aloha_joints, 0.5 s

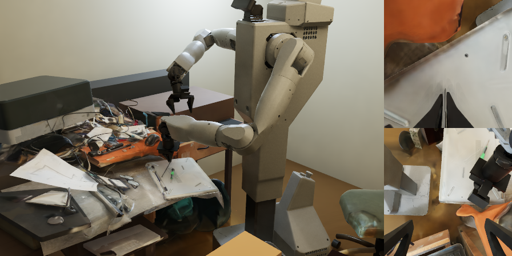R joints -61 -84 84 128 -33 -22 47, 365 -206 249, -1 59 -81, 100 4 1, 89. L joints 40 19 -71 -85 -26 26 76, 467 -103 39, -14 -24 -96, -86 51 -1, 5. Camera 993 1710 896, -31 -89 -34, -94 33 0
[0.706, 0.337, -1.234, -1.487, -0.451, 0.446, 1.324, 0.05, -1.060, -1.466, 1.473, 2.234, -0.579, -0.383, 0.823, 0.99]

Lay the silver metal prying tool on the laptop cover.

[0.705, 0.421, -1.180, -1.611, -0.412, 0.506, 1.362, 0.32, -1.060, -1.466, 1.473, 2.234, -0.579, -0.383, 0.823, 1.00]
